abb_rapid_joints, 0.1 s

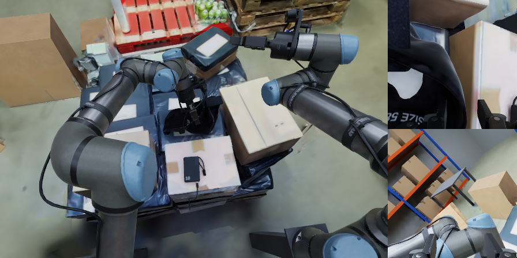R joints -76 -110 -100 17 143 33, 627 -160 697, 40 91 -14, 62 -38 -69, 58. L joints -108 -139 -61 -94 67 68, 569 -41 314, -49 -27 -83, -85 -7 53, 39. Camera 125 25 1161, 43 -5 -90, -12 -99 0
T_ROB_R: MoveAbsJ [-75.7,-110.3,-100.2,16.8,143.0,33.0], vmax, fine, tool0;
T_ROB_R: g_MoveTo 57.9;
T_ROB_L: MoveAbsJ [-108.4,-139.4,-60.6,-94.3,67.4,68.2], vmax, fine, tool0;
T_ROB_L: g_MoveTo 38.8;

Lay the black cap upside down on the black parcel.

T_ROB_R: g_MoveTo 58.0;
T_ROB_L: MoveAbsJ [-106.6,-140.0,-51.8,-102.8,68.1,69.9], vmax, fine, tool0;
T_ROB_L: g_MoveTo 39.0;
